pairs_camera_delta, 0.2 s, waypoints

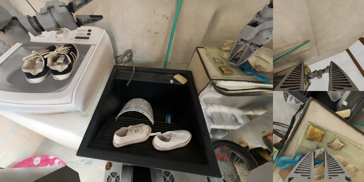R 517 -155 579, 7 61 79, -43 -70 58, 32. L -178 -375 496, 92 -37 13, 1 -33 -94, 80. Base. Head 0 51. Camera 546, -1 -64 -77

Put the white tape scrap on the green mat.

R: position x=+0 y=+7 z=+4 rotation rx=-0.3 ry=+0.0 rz=+0.4 grip=-3 | L: rotation rx=-0.1 ry=+0.0 rz=+0.0 grip=+2 | base forward=+0 left=+0 turn_left=+0.0 | head pan=+0.0 tilt=-0.1
